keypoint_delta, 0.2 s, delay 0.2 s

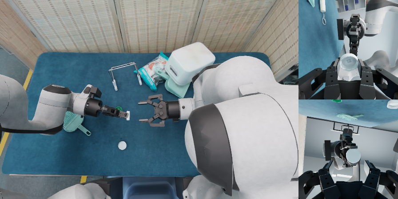R -44 685 218, -100 5 -5, 6 17 -98, 61. L -118 693 205, 97 12 -22, 9 -98 -17, 36. Camera 864, -2 93 37, 100 2 0

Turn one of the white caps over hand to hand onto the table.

R493516503501488502498489502 L498512510498514514507445502
